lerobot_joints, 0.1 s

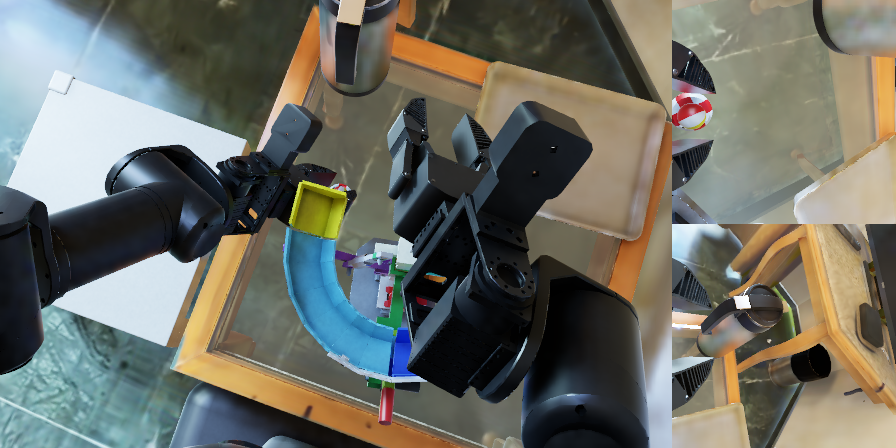R joints -2 -10 27 -138 -74 52 -72, 401 -5 462, 75 24 -61, 5 -95 -32, 40. L joints -29 22 -73 -46 61 9 -8, 414 93 34, 39 -48 -78, -45 -84 29, 39. Camera 172 16 1086, 18 6 -98, 31 -95 0
{"right_j1.pos": -2.2, "right_j2.pos": -10.3, "right_j3.pos": 27.3, "right_j4.pos": -137.9, "right_j5.pos": -74.3, "right_j6.pos": 52.0, "right_j7.pos": -72.2, "right_grip.pos": 42, "left_j1.pos": -29.3, "left_j2.pos": 22.0, "left_j3.pos": -72.8, "left_j4.pos": -46.1, "left_j5.pos": 60.7, "left_j6.pos": 9.0, "left_j7.pos": -8.0, "left_grip.pos": 42}

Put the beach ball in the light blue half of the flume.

{"right_j1.pos": -2.2, "right_j2.pos": -10.3, "right_j3.pos": 27.3, "right_j4.pos": -137.9, "right_j5.pos": -74.3, "right_j6.pos": 52.0, "right_j7.pos": -72.2, "right_grip.pos": 42, "left_j1.pos": -29.7, "left_j2.pos": 19.9, "left_j3.pos": -73.0, "left_j4.pos": -42.5, "left_j5.pos": 60.2, "left_j6.pos": 8.2, "left_j7.pos": -9.2, "left_grip.pos": 37}
